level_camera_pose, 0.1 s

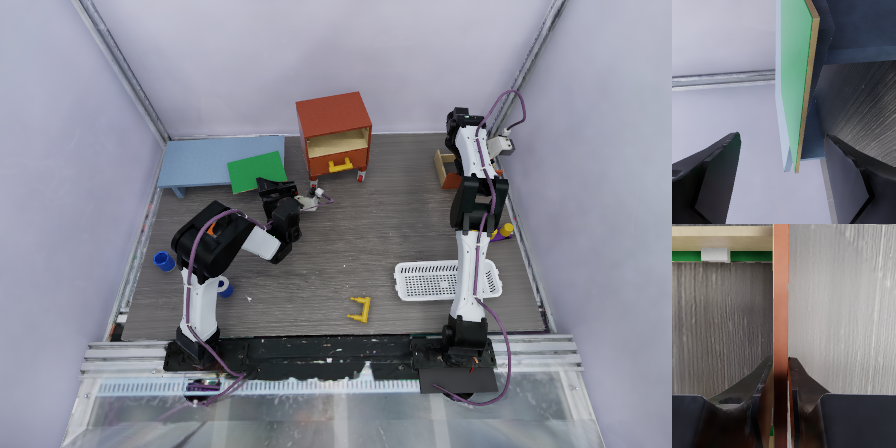R 413 873 683, 67 74 4, 7 0 -100, 8. L -215 822 605, -29 13 95, 5 99 -12, 62. Camera 929, -1 86 51, 100 1 0
R603718421567574504507500400008 L446706401471513595505599488062

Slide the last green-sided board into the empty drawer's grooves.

R603718421567574504507500400000 L444706404471514595503599486062
